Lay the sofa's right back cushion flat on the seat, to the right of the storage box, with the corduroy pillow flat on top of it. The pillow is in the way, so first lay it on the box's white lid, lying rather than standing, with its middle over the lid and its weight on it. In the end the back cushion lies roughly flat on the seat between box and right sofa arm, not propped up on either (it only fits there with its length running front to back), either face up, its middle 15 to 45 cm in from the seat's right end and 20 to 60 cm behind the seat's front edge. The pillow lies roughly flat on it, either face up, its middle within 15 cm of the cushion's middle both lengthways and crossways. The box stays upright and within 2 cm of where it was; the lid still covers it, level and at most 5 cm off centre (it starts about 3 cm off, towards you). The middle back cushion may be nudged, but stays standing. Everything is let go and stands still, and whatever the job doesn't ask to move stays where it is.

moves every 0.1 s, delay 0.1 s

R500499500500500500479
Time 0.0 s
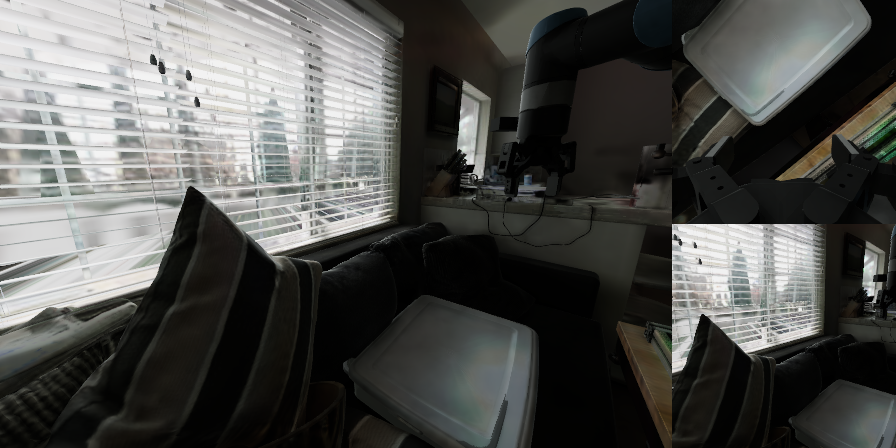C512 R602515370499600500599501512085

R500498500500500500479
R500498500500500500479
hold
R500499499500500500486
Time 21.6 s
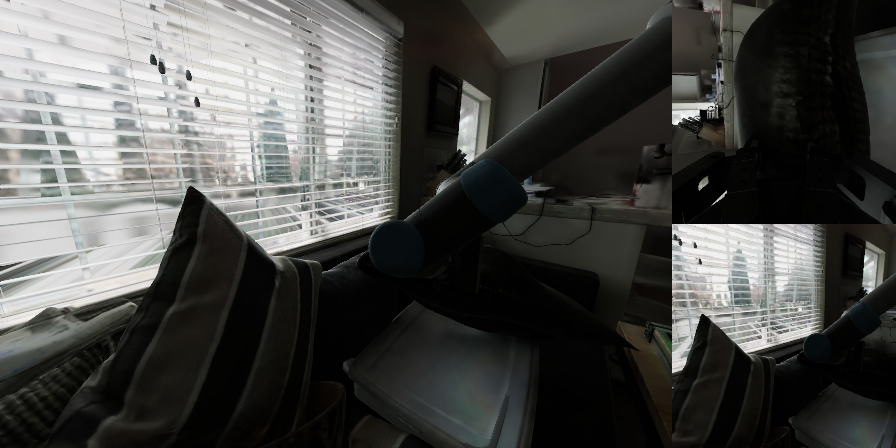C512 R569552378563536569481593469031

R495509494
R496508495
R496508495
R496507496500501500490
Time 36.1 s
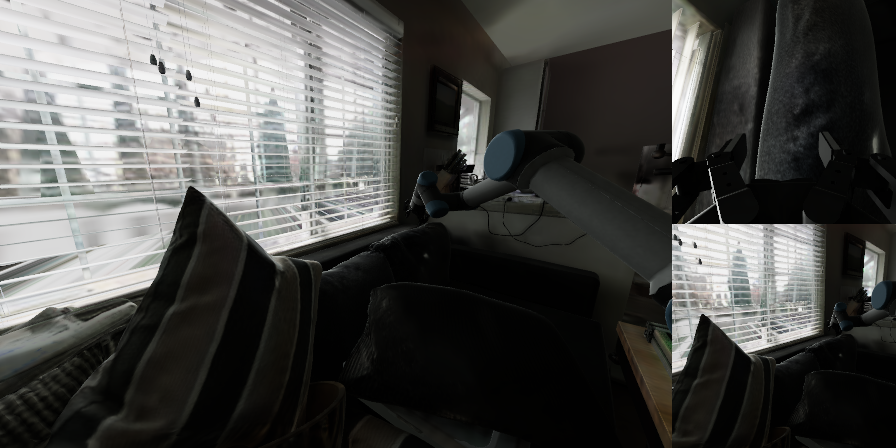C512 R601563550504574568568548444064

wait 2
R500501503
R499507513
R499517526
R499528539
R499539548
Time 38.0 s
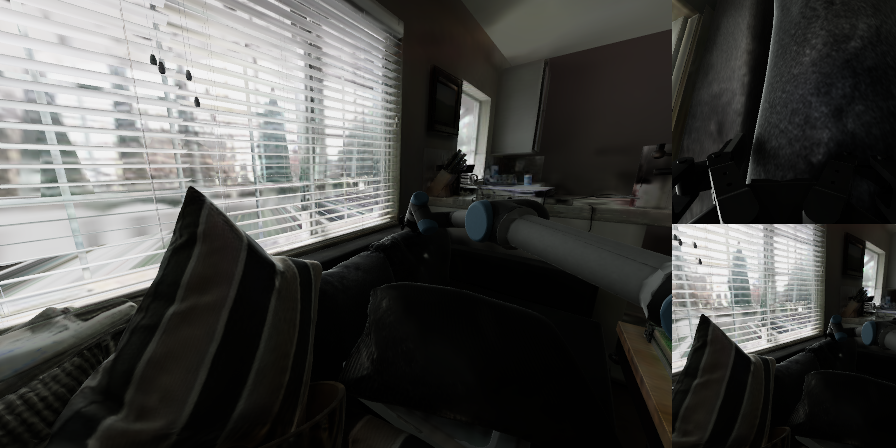C512 R601586572504573568567548444064

hold
R500499500500500500460
R500500501500500500460
R500500501500500500460
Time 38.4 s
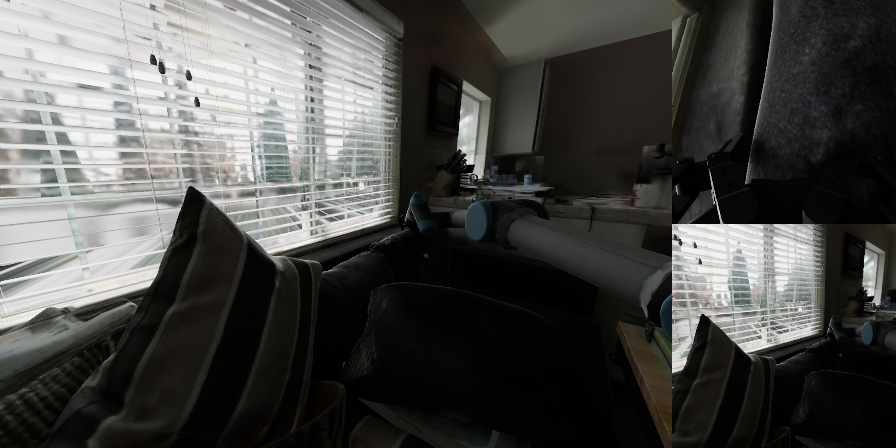C512 R601586572504574568567548444064

hold
R500500501500500500460
R500501501500500500460
R500501500500500500460
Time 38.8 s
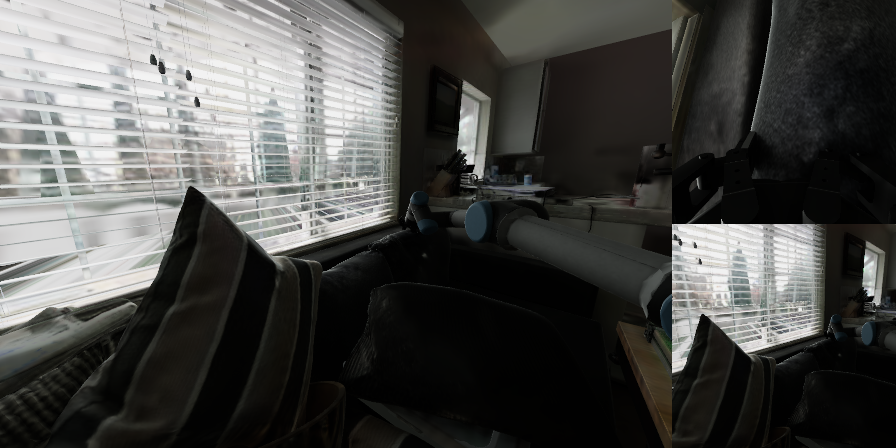C512 R601585572504574568568548444042

R500501500500501500460
R501502500500501500460
R501502500500501500460
hold
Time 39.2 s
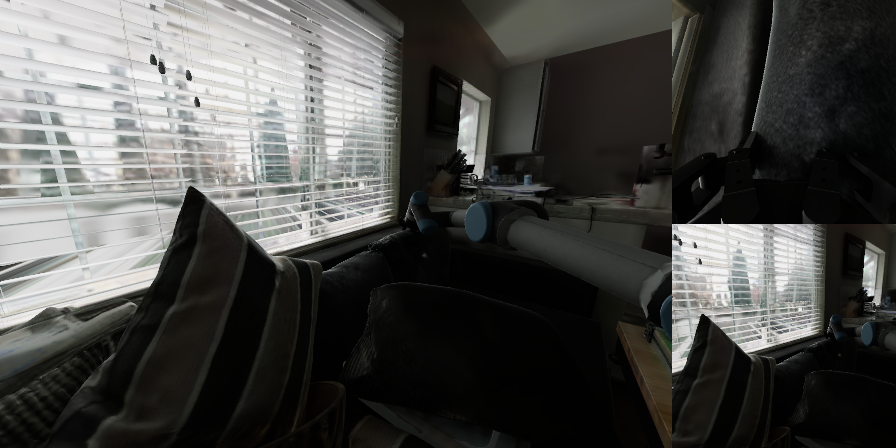C512 R601585572504574568567548444040

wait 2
R501502500
R501502500
R501502500
R501496500
R502490499
R503484498
R503479498
R504474498
R503469498
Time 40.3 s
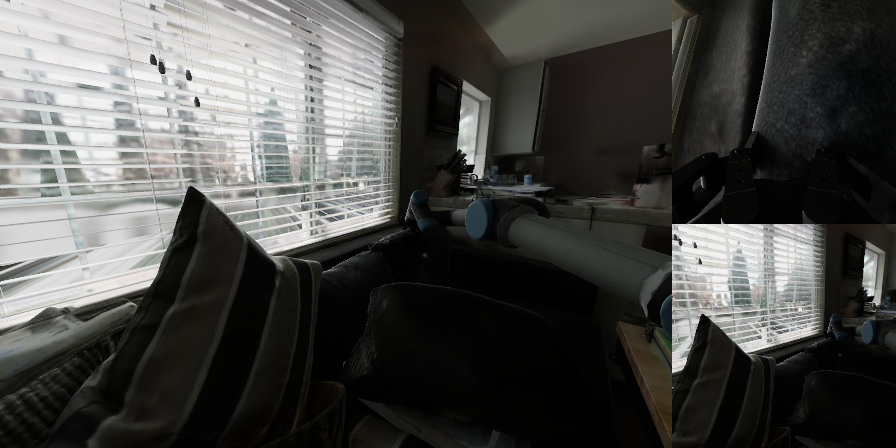C512 R602584571504574567567547443038

R503466499
R503464499502500500464
R503463499502501500465
R503462499502501500466
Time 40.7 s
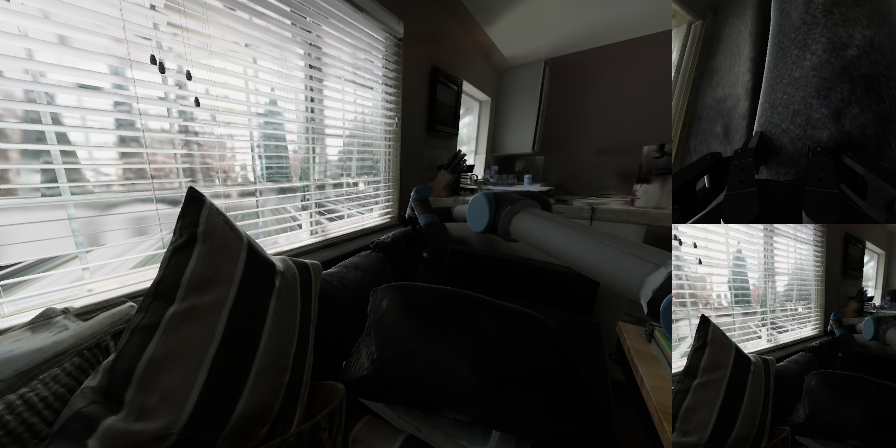C512 R602580570504575566567547443033

R504461499502501500467
R504459499502502500467
R505459499
R505459499
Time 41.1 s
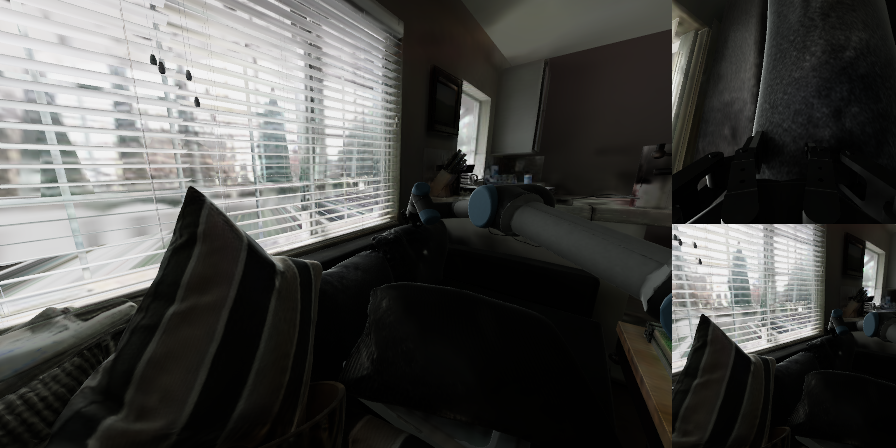C512 R603575569505575566567546442032

R505459498
R505459498502502500490
R505458498502502500490
R506458498502502500490
